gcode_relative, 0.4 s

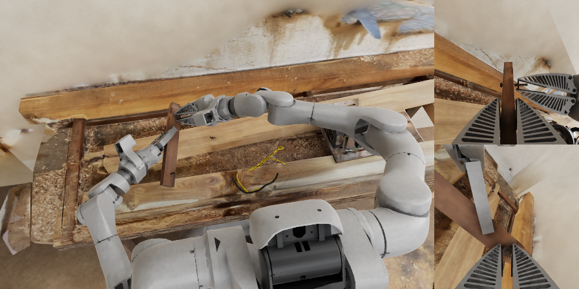R 584 164 248, 39 71 -58, 67 22 71, 16. L 542 205 221, 75 -60 -26, -26 -64 72, 27. Camera -115 138 1203, 51 -8 -86, -16 -99 0

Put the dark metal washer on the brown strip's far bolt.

T1 G91 G1 X0.4 Y1.2 Z-1.1 A0.0 B0.0 C0.0 S37.7
T2 G91 G1 X0.0 Y0.0 Z0.0 A0.0 B0.0 C0.0 S0.0
